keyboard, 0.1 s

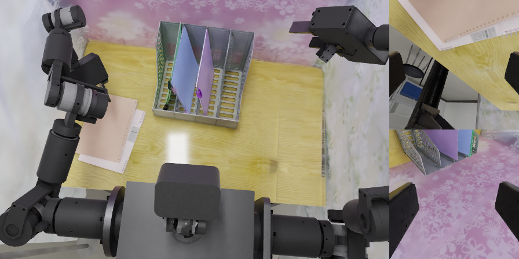R 256 650 427, -48 72 50, -78 -61 13, 65. L -328 1051 411, 23 84 -49, 69 21 69, 86. Camera 1239, 1 95 30, 100 -1 0

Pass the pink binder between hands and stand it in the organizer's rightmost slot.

L> d6 f11 s9 k1 e1 j1
